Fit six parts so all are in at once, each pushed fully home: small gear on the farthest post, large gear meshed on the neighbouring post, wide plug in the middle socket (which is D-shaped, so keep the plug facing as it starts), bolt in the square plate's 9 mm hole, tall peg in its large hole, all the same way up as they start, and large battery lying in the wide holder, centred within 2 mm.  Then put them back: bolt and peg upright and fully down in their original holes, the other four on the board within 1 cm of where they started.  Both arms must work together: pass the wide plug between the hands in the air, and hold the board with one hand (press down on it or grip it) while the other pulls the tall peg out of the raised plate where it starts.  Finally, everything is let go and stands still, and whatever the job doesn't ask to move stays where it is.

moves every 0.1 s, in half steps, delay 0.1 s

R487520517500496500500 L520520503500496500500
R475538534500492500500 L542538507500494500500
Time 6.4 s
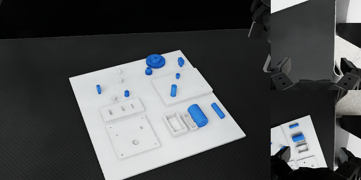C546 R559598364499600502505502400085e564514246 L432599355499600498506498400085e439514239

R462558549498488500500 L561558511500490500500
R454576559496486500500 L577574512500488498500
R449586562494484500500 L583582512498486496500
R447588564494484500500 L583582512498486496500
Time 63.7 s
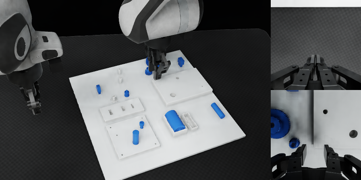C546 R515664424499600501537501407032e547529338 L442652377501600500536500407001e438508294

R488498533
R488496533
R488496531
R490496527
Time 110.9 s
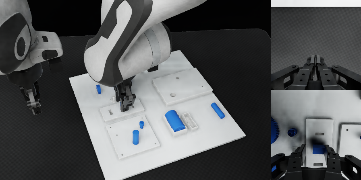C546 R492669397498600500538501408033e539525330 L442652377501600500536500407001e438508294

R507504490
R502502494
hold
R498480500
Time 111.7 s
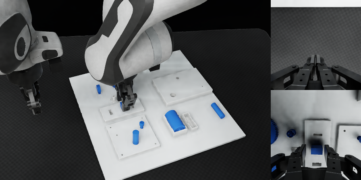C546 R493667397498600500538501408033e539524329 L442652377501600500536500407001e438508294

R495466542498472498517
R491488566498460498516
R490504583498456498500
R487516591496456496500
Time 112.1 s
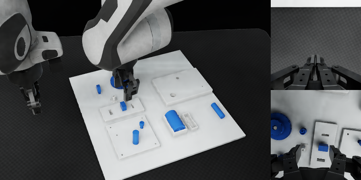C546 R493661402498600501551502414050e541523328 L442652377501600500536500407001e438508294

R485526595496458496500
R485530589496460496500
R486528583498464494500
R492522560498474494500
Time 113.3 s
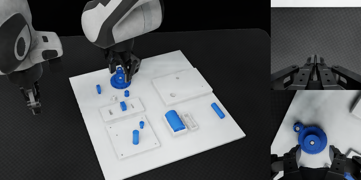C546 R490665422498600500578502437050e539534340 L442652377501600500536500407001e438508294

R501522516
R503522516
R503522516
R503516518
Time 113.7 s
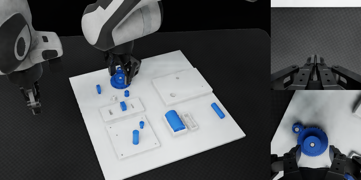C546 R490668422499600499578501438050e539536341 L442652377501600500536500407001e438508294

R501514518
R501510520
R501508520
R501508518
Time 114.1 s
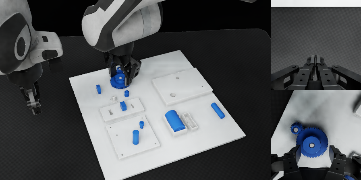C546 R490669422499600499578500438050e539536342 L442652377501600500536500407001e438508294

R501508518
R501508516
R501506510
R500504504
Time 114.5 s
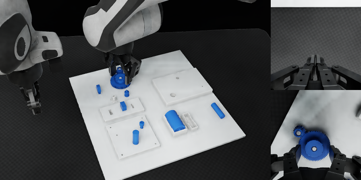C546 R490669424499600500579501439050e539537343 L442652377501600500536500407001e438508294

hold
R498496496
R500496496
R502496496
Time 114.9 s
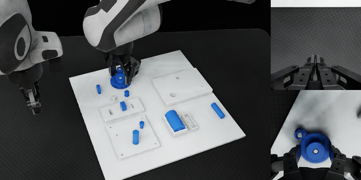C546 R490670425500600500579500438050e540539344 L442652377501600500536500407001e438508294

R502496496
R502496496
R502496496
R502496496
R502496496
R502496496502498498460
R502496496502498498460
R502496496500500498460
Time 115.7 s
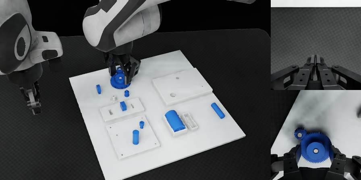C546 R490670425500600500579500439042e540539344 L442652377501600500536500407001e438508294

R502496496500500500466
R502498496500500500469
R502498498500500500469
R502498498500500500469
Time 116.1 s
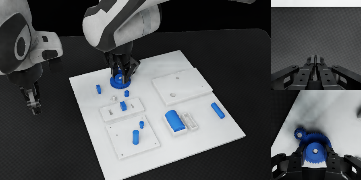C546 R490670424500600500579500439031e540538344 L442652377501600500536500407001e438508294

hold
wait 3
R500492500
R500482500
R500474500
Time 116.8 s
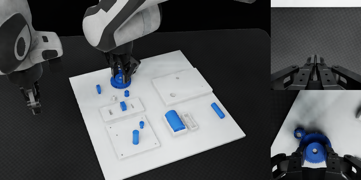C546 R491669424501600500579499439031e540538343 L442652377501600500536500407001e438508294

R500468498
R500466498
R498466498
R498466496
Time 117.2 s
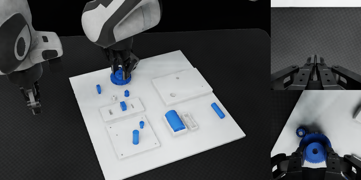C546 R491665425501600501579500439031e540536342 L442652377501600500536500407001e438508294

R498468496
R519472511498512502490
R538476529498524504490
R557482546498534504490
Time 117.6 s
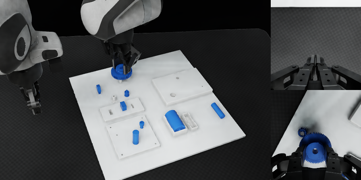C546 R492660426502600502578499437031e541534340 L442652377501600500536500407001e438508294

R568486557496540506490
R569492565496542506490
R563496569496542506490
R555508568496540506490
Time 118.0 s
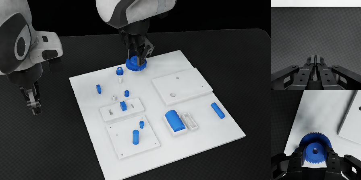C546 R503657432503600502565500424031e543533341 L442652377501600500536500407001e438508294

R549522568496540506490
R537540563495536508490
R532552560495530508490
R515548547495520508490
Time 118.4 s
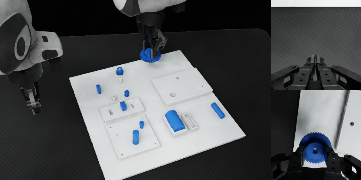C546 R513657439503600501550500413031e546535343 L442652377501600500536500407001e438508294

R509546543497518508490
R505542540498516506490
R499534534498514506490
R498536532498510506490
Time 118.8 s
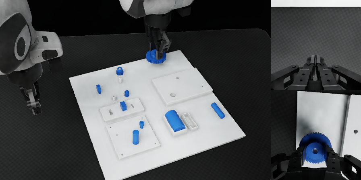C546 R517661443503600501542499409031e546538346 L442652377501600500536500407001e438508294

R496538528497508508490
R494538526497508508490
R492540523497506508490
R490540523500506506490
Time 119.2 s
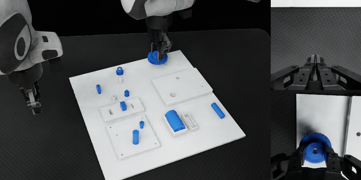C546 R518663444503600500540499408031e546540347 L442652377501600500536500407001e438508294

R488538523500504506490
R488538523500504506490
R488538523501502508490
R488534525501502508490
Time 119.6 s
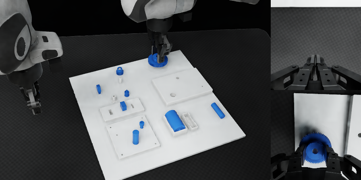C546 R519666444503600499539498408031e546542348 L442652377501600500536500407001e438508294

R488530523501502508490
R488524523502502506490
R488522523502502506490
R488520523502502506490
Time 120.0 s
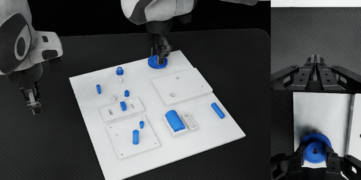C546 R518667444503600499539498408031e546543349 L442652377501600500536500407001e438508294

R488522523502502506490
R490520521502502506490
R493518516
R495510510
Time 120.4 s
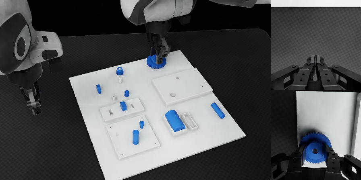C546 R517669446501600500538500407031e546545350 L442652377501600500536500407001e438508294

R498502504
hold
R496500494
R498500494
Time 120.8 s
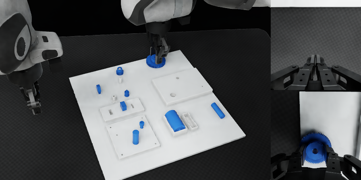C546 R517670448500600501537500407031e546546351 L442652377501600500536500407001e438508294

R498500494
R498500494
R498500494
R498500494
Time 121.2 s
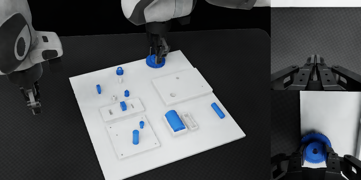C546 R517670448500600500538500407031e546546351 L442652377501600500536500407001e438508294

R500500494
R500500494
R500500494
R500500494498500500514
R502500494498500500514
R502500494498500500514
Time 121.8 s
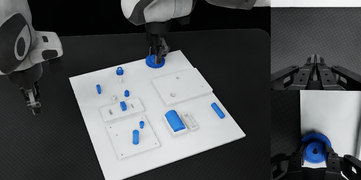C546 R517670448500600500538500408033e546546351 L442652377501600500536500407001e438508294

R502498496498500500510
R502496502
R502494502
R502494502
R502494502
R502494502
R502494502
R502494502
R500476502
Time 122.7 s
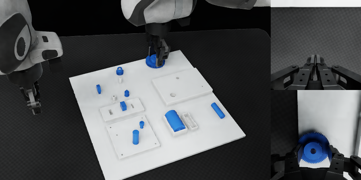C546 R517671447500600499538500407045e546546351 L442652377501600500536500407001e438508294

R500458502
R498442500
R500432498
R473452484500500500487
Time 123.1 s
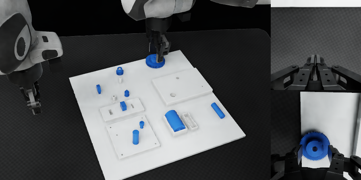C546 R517667447500600499538499408045e546545351 L442652377501600500536500407001e438508294

R448476470500500500487
R427500457500502500487
R416514448
R414516446
